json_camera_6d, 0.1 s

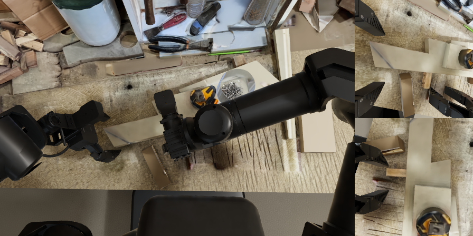R 14 91 781, 3 23 97, 95 -30 4, 62. L -198 56 792, 41 11 90, 37 89 -27, 108. Camera 854, -4 -25 -97
{"right": {"position": [0.014, 0.091, 0.781], "rotation": [-0.301, -0.926, 0.230, 0.953, -0.299, 0.043], "gripper": 0.062}, "left": {"position": [-0.198, 0.056, 0.792], "rotation": [0.831, -0.450, -0.326, 0.372, 0.887, -0.275], "gripper": 0.108}}

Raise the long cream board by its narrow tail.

{"right": {"position": [0.009, 0.090, 0.783], "rotation": [-0.276, -0.932, 0.233, 0.961, -0.273, 0.046], "gripper": 0.062}, "left": {"position": [-0.201, 0.055, 0.793], "rotation": [0.840, -0.421, -0.343, 0.340, 0.900, -0.274], "gripper": 0.108}}
